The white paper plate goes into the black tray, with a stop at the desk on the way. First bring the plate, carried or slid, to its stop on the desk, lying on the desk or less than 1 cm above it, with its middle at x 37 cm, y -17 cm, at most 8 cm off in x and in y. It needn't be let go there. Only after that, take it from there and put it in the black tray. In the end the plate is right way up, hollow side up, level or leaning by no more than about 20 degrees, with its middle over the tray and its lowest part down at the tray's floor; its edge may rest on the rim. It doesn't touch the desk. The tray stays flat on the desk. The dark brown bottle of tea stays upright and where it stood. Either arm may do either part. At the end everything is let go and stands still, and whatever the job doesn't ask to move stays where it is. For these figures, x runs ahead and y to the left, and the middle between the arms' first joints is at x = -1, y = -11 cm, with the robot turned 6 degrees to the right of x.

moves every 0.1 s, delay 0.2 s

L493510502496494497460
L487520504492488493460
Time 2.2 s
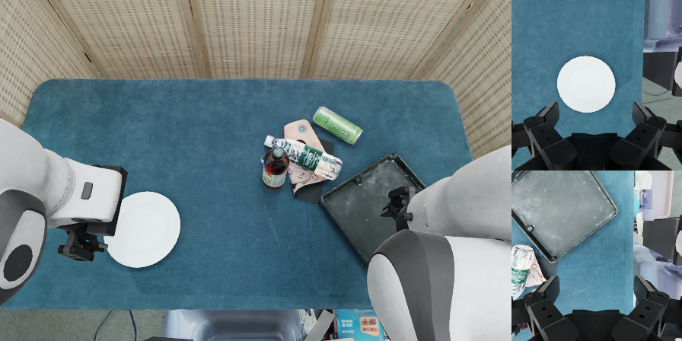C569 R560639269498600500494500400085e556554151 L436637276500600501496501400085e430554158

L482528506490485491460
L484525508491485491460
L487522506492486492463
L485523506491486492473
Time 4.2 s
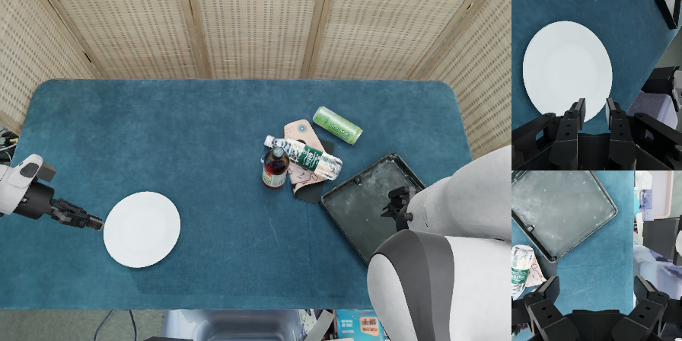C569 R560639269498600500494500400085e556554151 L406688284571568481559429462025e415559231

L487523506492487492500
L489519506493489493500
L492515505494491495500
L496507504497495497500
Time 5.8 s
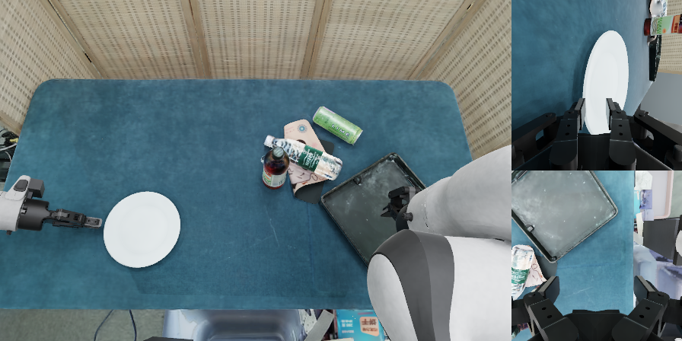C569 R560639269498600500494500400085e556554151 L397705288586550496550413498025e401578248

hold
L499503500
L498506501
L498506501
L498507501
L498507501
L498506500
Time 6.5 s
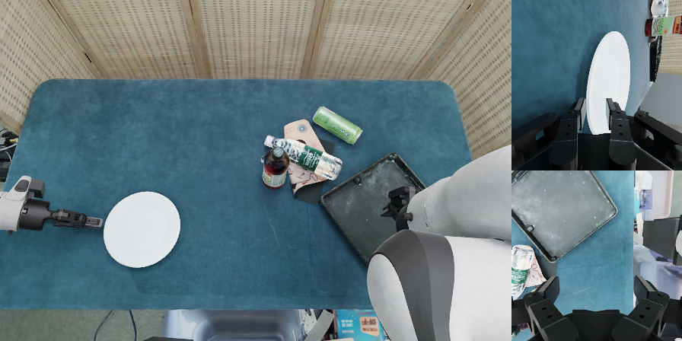C569 R560639269498600500494500400085e556554151 L397706288587550496550413499025e400579249

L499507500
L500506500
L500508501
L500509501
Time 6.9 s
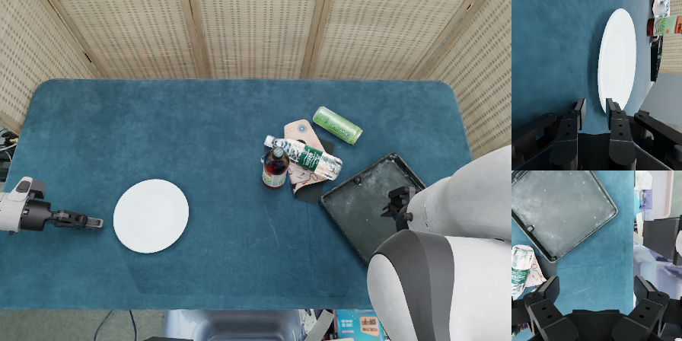C569 R560639269498600500494500400085e556554151 L396708288587550496550413499025e400580249

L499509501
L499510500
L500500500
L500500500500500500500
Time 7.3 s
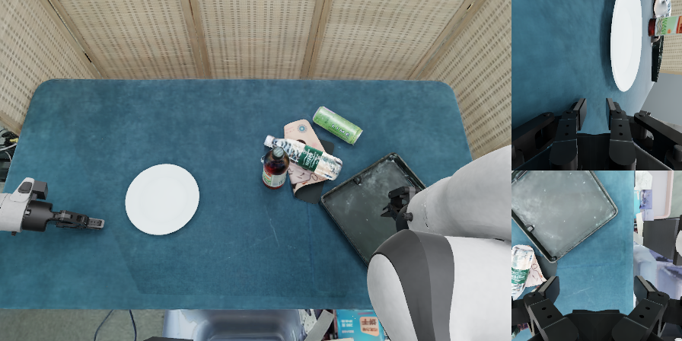C569 R560639269498600500494500400085e556554151 L396709288587549496549413499025e399581250

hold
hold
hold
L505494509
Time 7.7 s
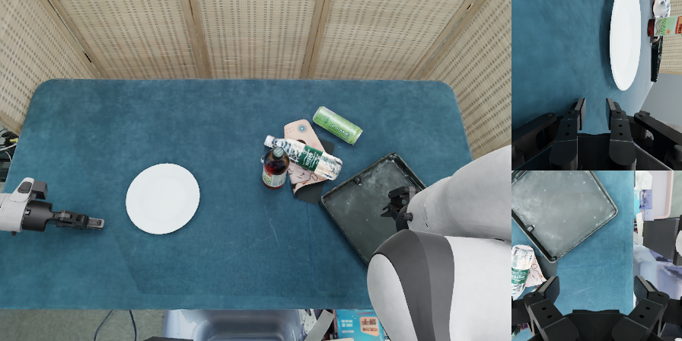C569 R560639269498600500494500400085e556554151 L396709288587549497549413499025e400581250

L510488519
L514487528
L515493528
L508500515
L506503513
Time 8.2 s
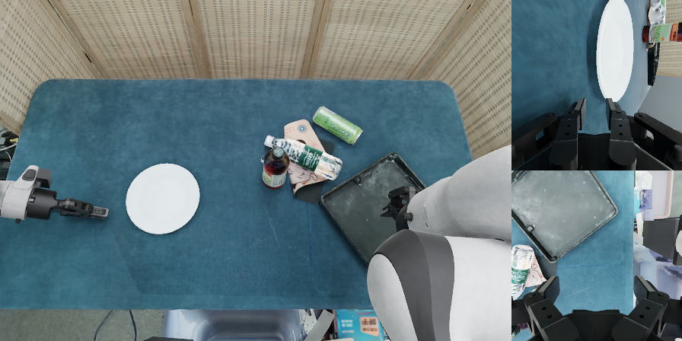C569 R560639269498600500494500400085e556554151 L401705297587549496549413498025e402580250

L506502514
L509501519
L506502512
L503503508
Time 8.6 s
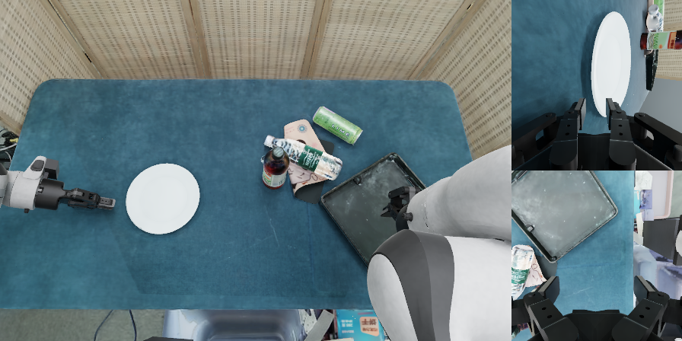C569 R560639269498600500494500400085e556554151 L404705303587549496549413498025e403581252

L502502507
L504502510
L504503509
L503503507
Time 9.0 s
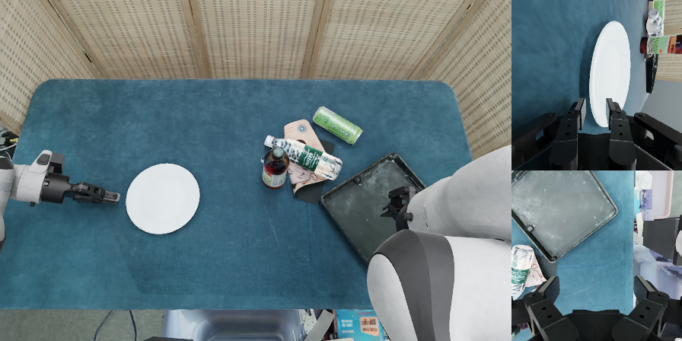C569 R560639269498600500494500400085e556554151 L406706306587549496549413499025e403583253

L503503506
L503502507
L502502506
L501501504
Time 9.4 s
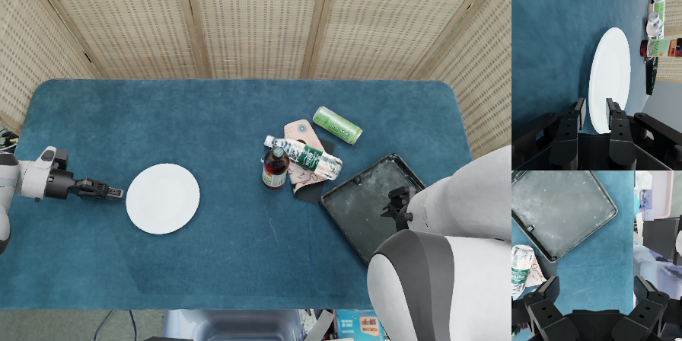C569 R560639269498600500494500400085e556554151 L407706309587549496549413499025e404583254

L500501501
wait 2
L499504501
L498507501
L498507501
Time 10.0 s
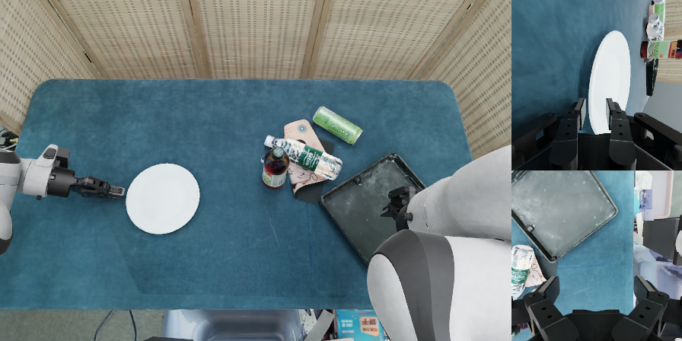C569 R560639269498600500494500400085e556554151 L407707309587549496549413499025e404584254

L499506501
L500505501
L500507501
L500508500
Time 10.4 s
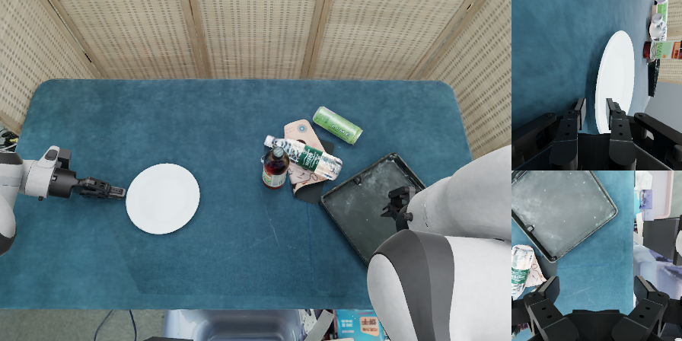C569 R560639269498600500494500400085e556554151 L407709310587549496549413499025e403586255

L500500500
hold
hold
hold
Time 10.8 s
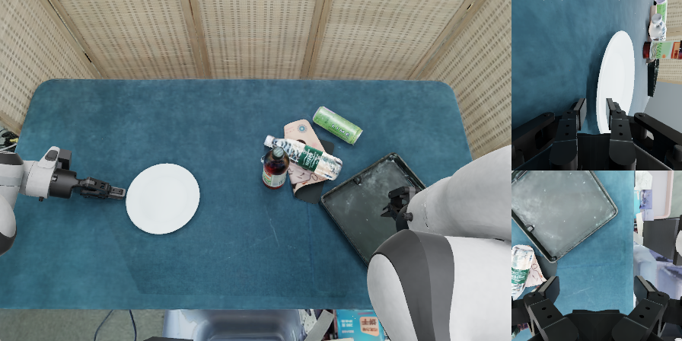C569 R560639269498600500494500400085e556554151 L407709310587549496549413499025e403586255

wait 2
L503500500
L507499500
L511499500
L512499500
L500500500
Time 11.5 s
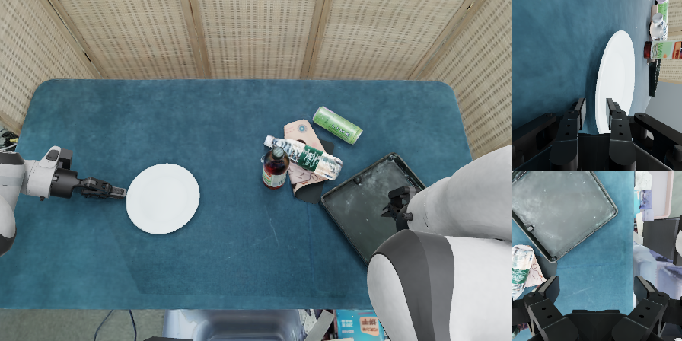C569 R560639269498600500494500400085e556554151 L408709310587550496550413499025e404585255

L500500500
L495500500
hold
hold
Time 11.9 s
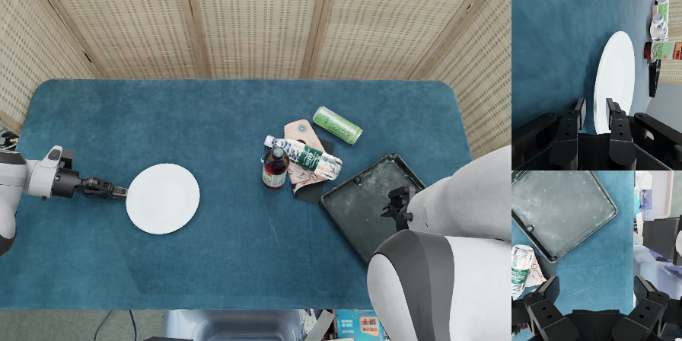C569 R560639269498600500494500400085e556554151 L408709310587550497550413499025e404585255

hold
hold
hold
hold
hold
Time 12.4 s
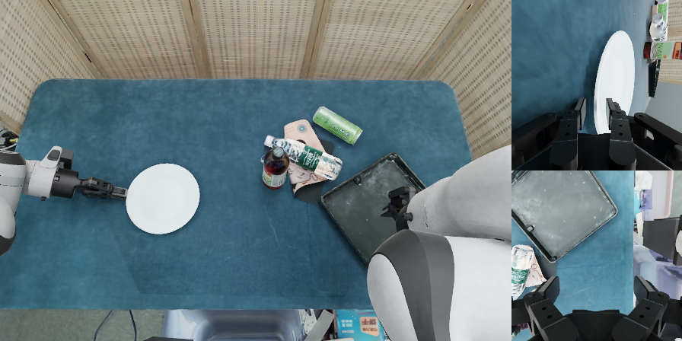C569 R560639269498600500494500400085e556554151 L408709310587549496549413499025e404585255

L499498500
L499497500500501501500
L504497500
L509497500
L509498499
L506499500
